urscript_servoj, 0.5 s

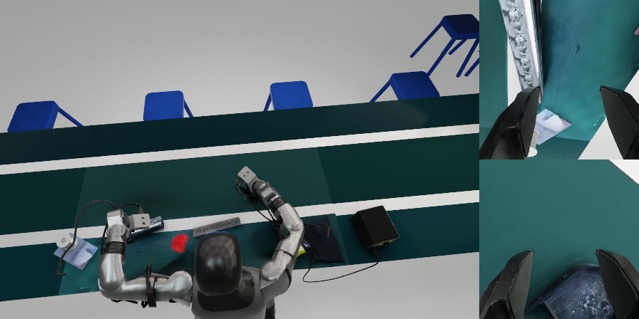R joints -75 -42 58 31 57 35 15, 425 -95 74, 57 39 -72, 66 -74 12, 51. L joints -97 105 -88 3 -8 15 -84, 220 349 147, -2 9 -100, -97 -23 0, 51. Camera -98 -43 1153, 51 -3 -86, -9 -100 -2
servoj([-1.3011, -0.7340, 1.0106, 0.5468, 0.9972, 0.6143, 0.2699]) # right
rq_move(95) # right
servoj([-1.6933, 1.8296, -1.5401, 0.0551, -0.1426, 0.2587, -1.4677]) # left
rq_move(96) # left

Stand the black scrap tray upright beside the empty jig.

servoj([-1.3377, -0.6880, 0.8660, 0.7822, 1.1714, 0.8792, -0.1262]) # right
rq_move(92) # right
rq_move(93) # left
